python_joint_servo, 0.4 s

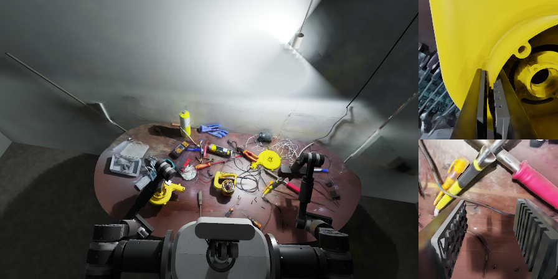R joints -69 75 100 -108 13 130 -6, 489 -427 155, 3 0 -100, -1 -100 0, 34. L joints -104 -89 128 -113 -6 127 62, 441 329 108, 1 11 -99, -98 20 2, 4. Camera -97 49 1439, 55 0 -83, 3 -100 2
right.servo_j([-1.197, 1.315, 1.753, -1.888, 0.228, 2.263, -0.100])
right.gripper.move(0.034)
left.servo_j([-1.821, -1.546, 2.229, -1.974, -0.101, 2.221, 1.076])
left.gripper.move(0.004)

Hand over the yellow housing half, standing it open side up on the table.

right.gripper.move(0.032)
left.servo_j([-1.903, -1.588, 2.206, -1.963, -0.147, 2.328, 1.069])
left.gripper.move(0.000)
